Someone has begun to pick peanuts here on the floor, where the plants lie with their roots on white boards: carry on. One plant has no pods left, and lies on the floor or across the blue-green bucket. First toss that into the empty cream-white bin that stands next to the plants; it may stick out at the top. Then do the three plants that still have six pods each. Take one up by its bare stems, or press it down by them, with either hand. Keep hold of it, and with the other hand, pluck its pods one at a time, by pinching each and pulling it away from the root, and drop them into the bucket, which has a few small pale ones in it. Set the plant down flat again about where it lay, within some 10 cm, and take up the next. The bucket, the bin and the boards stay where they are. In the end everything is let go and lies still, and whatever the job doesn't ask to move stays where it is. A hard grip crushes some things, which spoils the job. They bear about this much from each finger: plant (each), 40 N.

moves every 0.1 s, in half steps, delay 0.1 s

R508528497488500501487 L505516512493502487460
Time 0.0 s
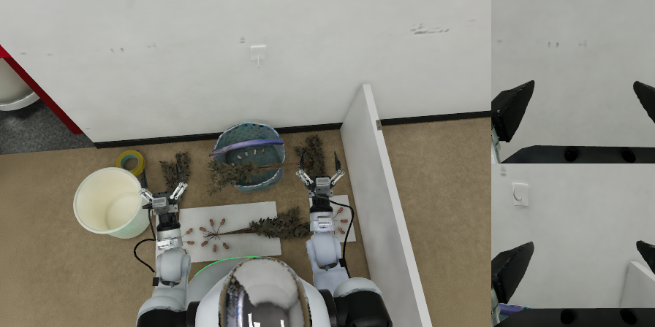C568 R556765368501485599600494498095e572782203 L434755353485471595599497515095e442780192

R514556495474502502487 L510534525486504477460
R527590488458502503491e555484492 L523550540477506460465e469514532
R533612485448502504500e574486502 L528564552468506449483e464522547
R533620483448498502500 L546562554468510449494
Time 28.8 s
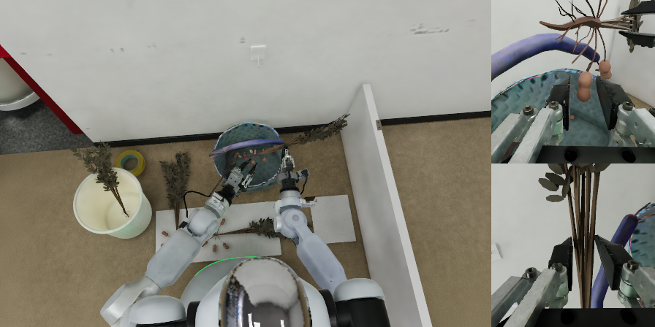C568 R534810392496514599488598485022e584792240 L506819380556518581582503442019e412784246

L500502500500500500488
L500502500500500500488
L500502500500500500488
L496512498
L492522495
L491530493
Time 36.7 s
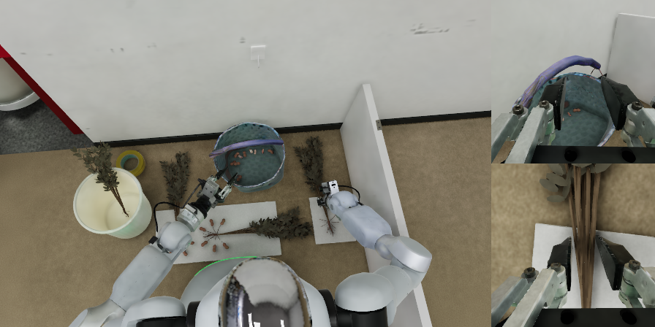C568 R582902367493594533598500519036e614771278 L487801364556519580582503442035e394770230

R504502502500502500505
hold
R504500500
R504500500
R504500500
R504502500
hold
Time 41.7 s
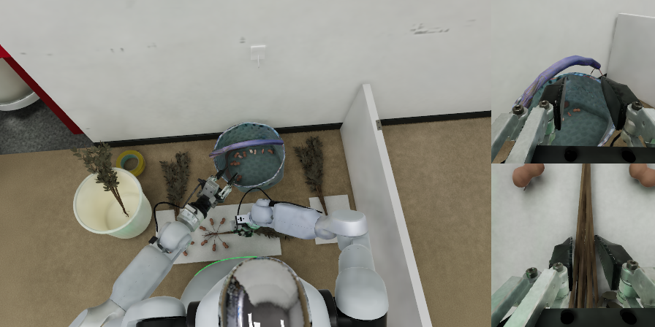C568 R489903330466594497488499599021e578775301 L487801364556519580582503442035e394770230

R502502498500500500480
R502502498500500500480
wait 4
R504474498
R506444498
R511400513506500502490
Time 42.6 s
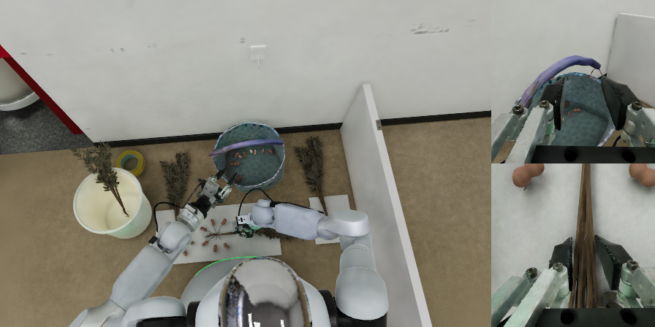C568 R491900328468595496488500599021e584773301 L487801364556519580582503442035e394770230

R514368525513498507490
R529362542531496514490
R538368555545492518490
R548374552549492516490
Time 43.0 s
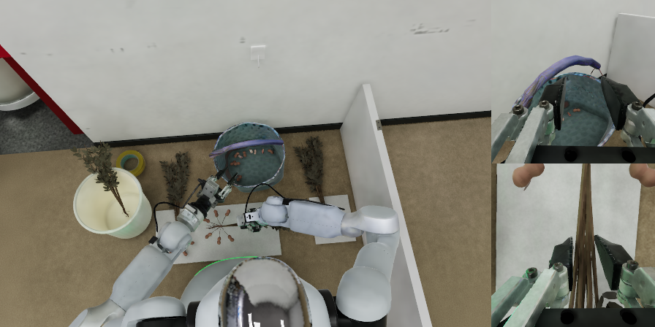C568 R497879335463592511487484598021e600765301 L487801364556519580582503442035e394770230

R546374554551492518490
R546380558551496518490
R551388562551498516490
R551394568553502516490
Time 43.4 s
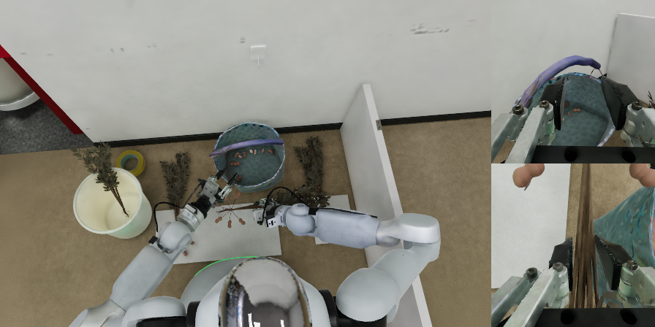C568 R508855348452577542487447584021e620754292 L487801364556519580582503442035e394770230

R552398578555506516490e549478442
R552408582553506516490e534488449
R553412588553506516490
R559416597551502516490
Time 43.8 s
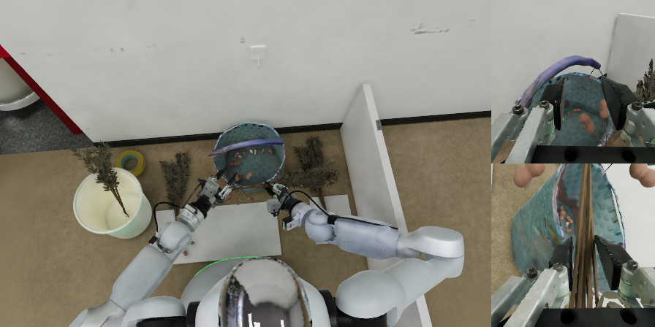C568 R519831367445544571499414552021e630749282 L487801364556519580582503442035e394770230

R558418599547498518490
R560422601545492518490
R559426597541490515490
R546444580531492510490
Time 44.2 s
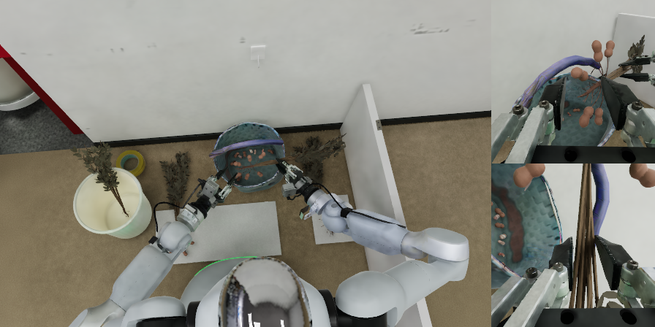C568 R528817382437515576509404526021e631748281 L487801364556519580582503442035e394770230

R529456560521494508490
R511478533512496505490e490512503
R503486518e494510498
R498492506
